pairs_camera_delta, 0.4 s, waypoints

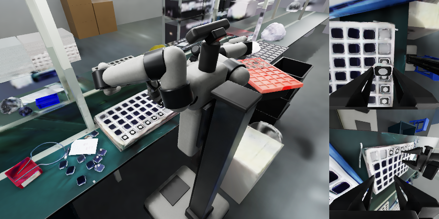R 93 -162 1117, -45 87 18, -59 -14 -79, 49. L -26 -42 1062, 28 54 79, 70 46 -56, 43. Camera 791, 0 -77 -64

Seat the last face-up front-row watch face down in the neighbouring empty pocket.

R: position x=+36 y=-19 z=+19 rotation rx=+10.4 ry=+5.2 rz=-8.2 grip=+1 | L: position x=+35 y=-1 z=+31 rotation rx=-10.4 ry=-6.4 rz=+9.5 grip=-43
